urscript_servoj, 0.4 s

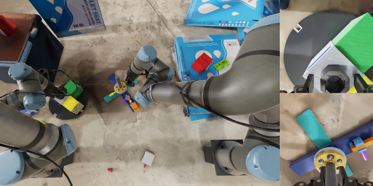R joints -33 -131 -105 -17 103 143, 430 72 141, -4 34 -94, -100 -9 1, 23. L joints -61 -107 -148 -16 91 20, 347 488 122, 1 -1 -100, 16 -99 1, 66. Camera 75 7 945, 33 -1 -94, -1 -100 1
servoj([-0.5807, -2.2785, -1.8342, -0.2968, 1.7934, 2.5029]) # right
rq_move(187) # right
servoj([-1.0657, -1.8634, -2.5809, -0.2853, 1.5871, 0.3405]) # left
rq_move(62) # left

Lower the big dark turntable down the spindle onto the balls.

rq_move(189) # right
servoj([-1.0651, -1.8635, -2.5812, -0.2846, 1.5863, 0.3431]) # left
rq_move(178) # left
